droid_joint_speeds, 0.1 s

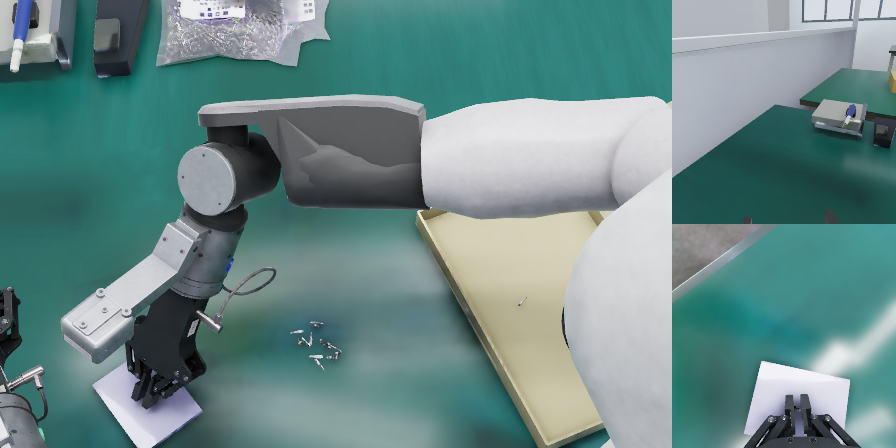R joints 56 7 -73 -52 10 18 60, 448 116 18, -10 56 -82, 98 17 0, 6. L joints 0 12 4 -101 -11 25 -3, 568 218 143, 95 -14 -29, -15 -99 -1, 70. Camera 63 205 862, 41 -36 -84, -66 -76 0

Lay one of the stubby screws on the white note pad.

[0.00, 0.00, 0.00, 0.00, 0.00, 0.00, 0.00, 0.73, 0.00, 0.00, 0.00, 0.00, 0.00, 0.00, 0.00, 0.00]
